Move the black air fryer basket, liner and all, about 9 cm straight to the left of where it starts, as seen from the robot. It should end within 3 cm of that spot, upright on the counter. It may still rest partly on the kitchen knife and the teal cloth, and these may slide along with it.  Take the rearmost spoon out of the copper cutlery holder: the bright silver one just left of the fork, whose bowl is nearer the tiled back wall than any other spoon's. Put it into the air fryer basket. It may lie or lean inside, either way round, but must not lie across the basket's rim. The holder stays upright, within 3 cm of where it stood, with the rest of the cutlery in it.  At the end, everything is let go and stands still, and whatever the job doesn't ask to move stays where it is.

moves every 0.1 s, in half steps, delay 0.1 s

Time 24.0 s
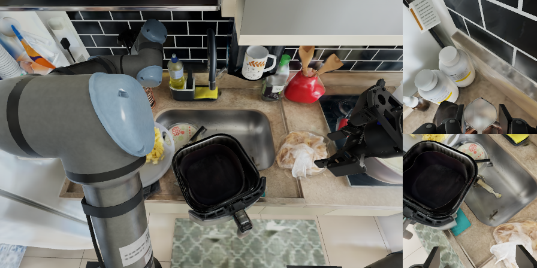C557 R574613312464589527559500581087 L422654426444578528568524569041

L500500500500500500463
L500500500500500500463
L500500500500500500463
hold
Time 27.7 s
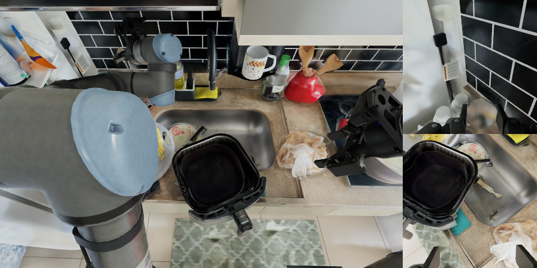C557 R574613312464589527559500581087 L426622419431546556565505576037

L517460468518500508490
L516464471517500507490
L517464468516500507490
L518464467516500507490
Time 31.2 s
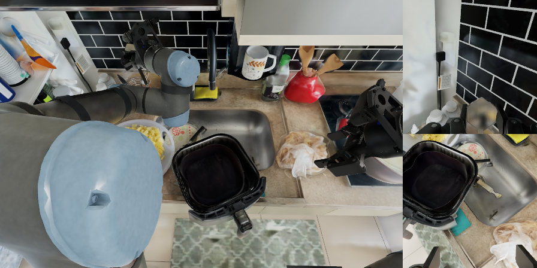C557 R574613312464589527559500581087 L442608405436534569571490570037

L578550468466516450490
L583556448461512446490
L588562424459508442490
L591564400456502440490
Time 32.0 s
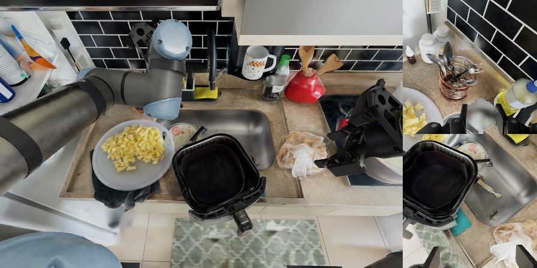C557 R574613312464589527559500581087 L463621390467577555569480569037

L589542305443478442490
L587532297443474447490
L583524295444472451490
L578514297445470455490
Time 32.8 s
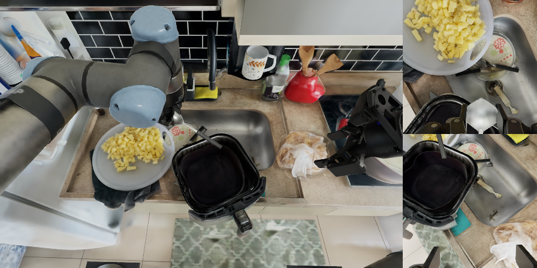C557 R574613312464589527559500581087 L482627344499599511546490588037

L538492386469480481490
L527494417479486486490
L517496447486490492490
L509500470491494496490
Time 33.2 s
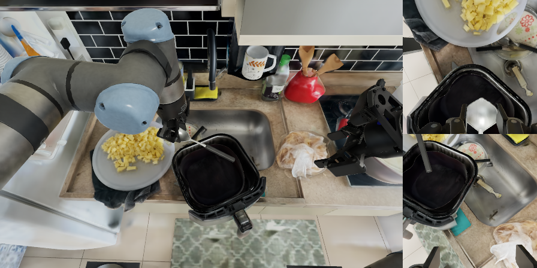C557 R574613312464589527559500581087 L487625330507600499537499593037

L505500484495496498490
L501502490
L502502495
hold
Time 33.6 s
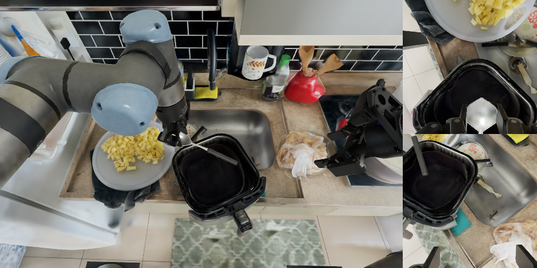C557 R574613312464589527559500581087 L488625327508600496536501593037

hold
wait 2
L503520505
L509570513
L520636516
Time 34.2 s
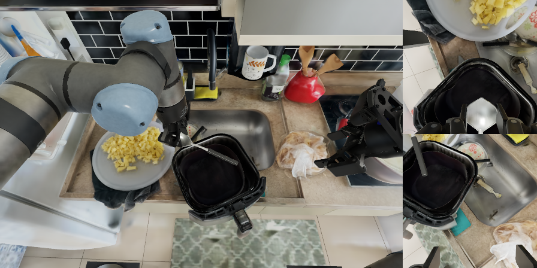C557 R574613312464589527559500581087 L488626327508600496535501594037

L526698511500502500490
L530734497
L529736482
L522696474
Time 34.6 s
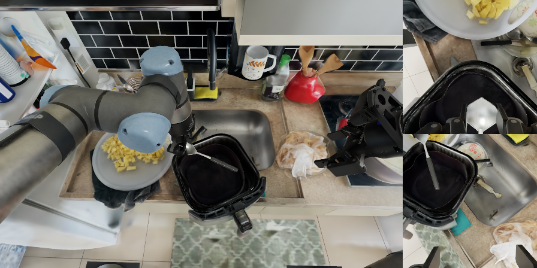C557 R574613312464589527559500581087 L491646329508600496536501593037

L514636476
L508582482
L503542489
L502520495
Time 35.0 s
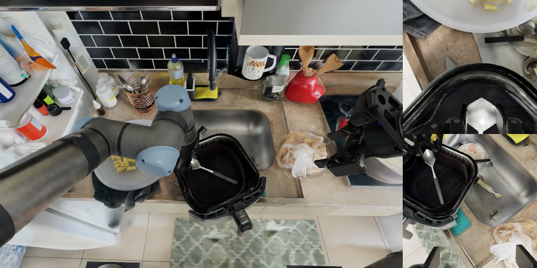C557 R574613312464589527559500581087 L493665326508600496536501593037

L501508497
hold
L498494501
L498492501
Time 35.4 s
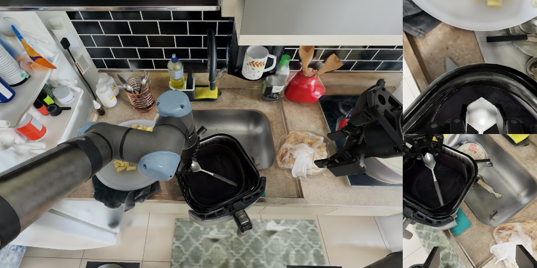C557 R574613312464589527559500581087 L494668325508600496536501593037

L499492503
L499492503
L500494504
L499496503
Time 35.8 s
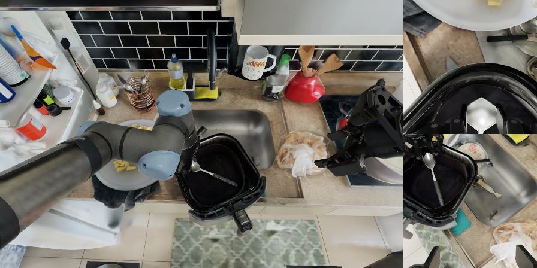C557 R574613312464589527559500581087 L494667325508600495536502593037

hold
hold
hold
hold
L500502500500502500514
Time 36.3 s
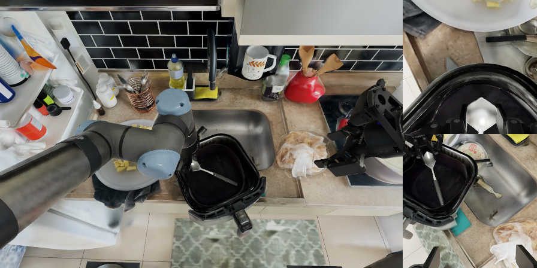C557 R574613312464589527559500581087 L494667326508600496536501593037

L500502500500502500513
L500500500500500500513
L499500498500500500513
L499498498500500500512
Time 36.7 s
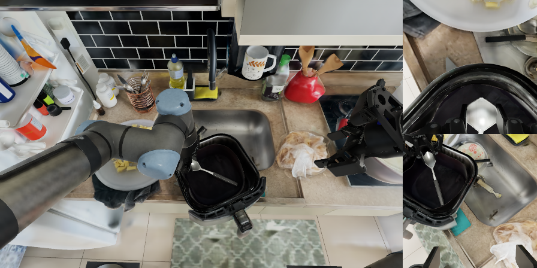C557 R574613312464589527559500581087 L494667326508600496537501593044

L501496497
L504484498
L505472497
L508462498
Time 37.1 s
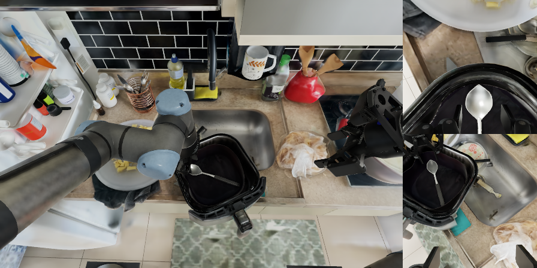C557 R574613312464589527559500581087 L494666325508600496537501593050

L510454497
L511452496
L511450496
L511448496
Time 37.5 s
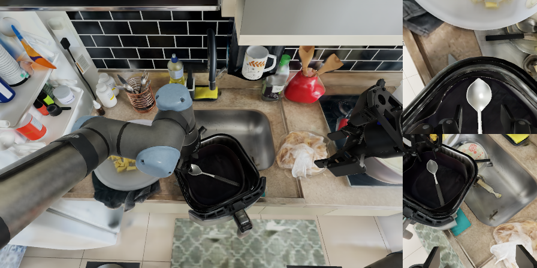C557 R574613312464589527559500581087 L494662325508600496537501593050

L511456499
L512456498
L514456497
L516454496
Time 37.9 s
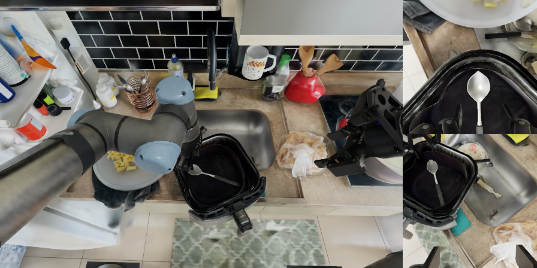C557 R574613312464589527559500581087 L496656325508600496537501593050

L518452495
L518452495
L519452494
L519452494
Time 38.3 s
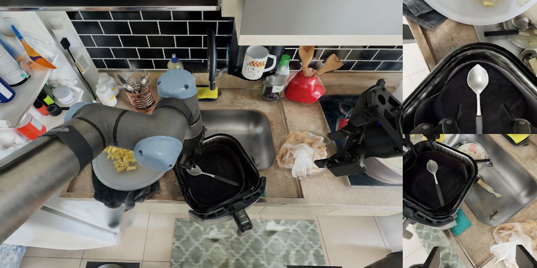C557 R574613312464589527559500581087 L498651324508600496537501593050

L518452492
L513462495
L510474497
L506484499
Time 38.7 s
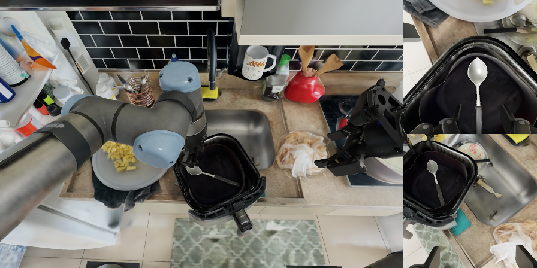C557 R574613312464589527559500581087 L499646323508600496537501593050

L504490500
L503494501
L502496499
L502496499
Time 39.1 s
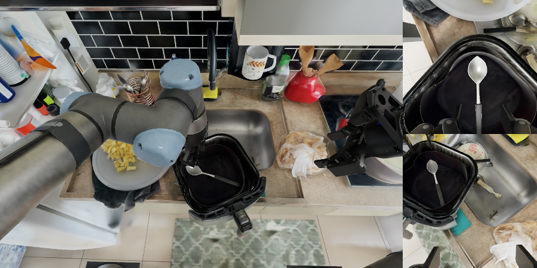C557 R574613312464589527559500581087 L500645323508600496537501593050

hold
hold
hold
hold
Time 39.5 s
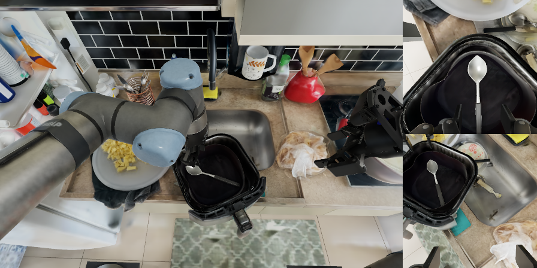C557 R574613312464589527559500581087 L500644323508600496537501593050

hold
hold
hold
hold
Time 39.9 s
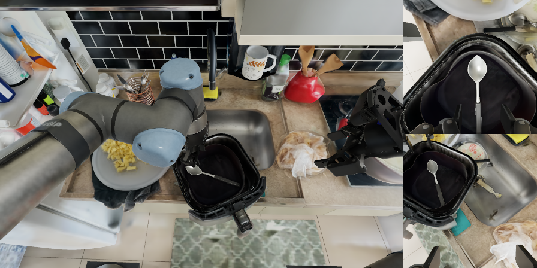C557 R574613312464589527559500581087 L500644323508600496537501593050

hold
hold
hold
hold
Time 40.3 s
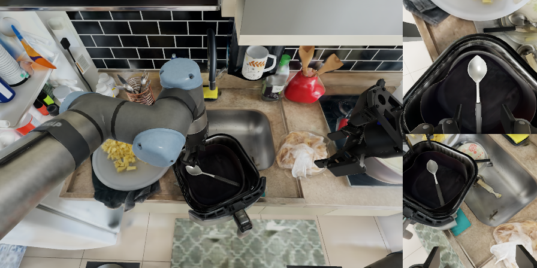C557 R574613312464589527559500581087 L500644323508600496537501593050

hold
hold
hold
hold
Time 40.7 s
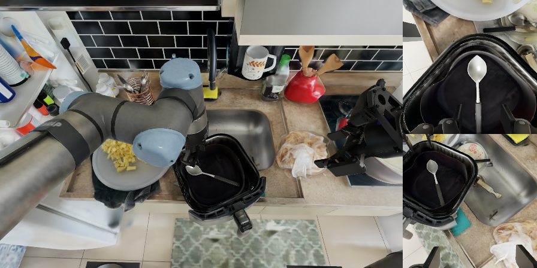C557 R574613312464589527559500581087 L500644323508600496537501593050

done
